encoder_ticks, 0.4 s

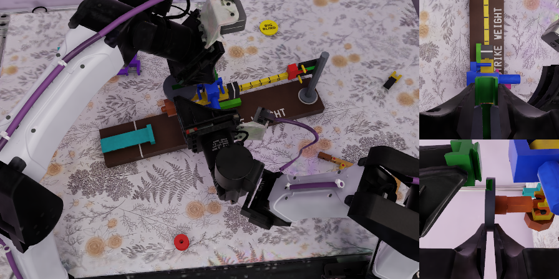R joints 60 102 41 62 46 89, 319 47 193, 97 23 2, 2 0 -100, 10. L joints -33 111 113 -55 32 36, 363 -5 229, 15 -72 -68, -98 -19 -2, 24. Camera -47 19 813, 42 -2 -91, -7 -100 -1
2728,3210,2518,2751,2576,3065,10,1676,3309,3329,1418,2408,2462,24

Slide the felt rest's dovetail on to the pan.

2727,3210,2517,2751,2575,3063,0,1681,3323,3343,1400,2403,2451,0
